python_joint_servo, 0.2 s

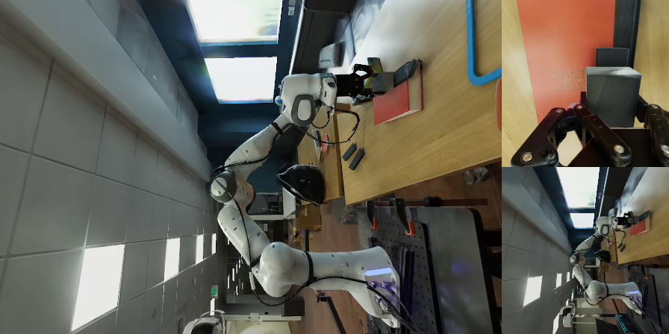R joints 34 51 -38 -106 44 140 69, 621 -31 96, 0 -2 -100, 99 -17 0, 58. Camera 193 -828 516, 18 98 4, 0 4 -100
arm.servo_j([0.592, 0.897, -0.659, -1.847, 0.768, 2.450, 1.211])
arm.gripper.move(0.058)

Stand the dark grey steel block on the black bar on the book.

arm.servo_j([0.569, 0.911, -0.641, -1.826, 0.783, 2.459, 1.204])
arm.gripper.move(0.019)
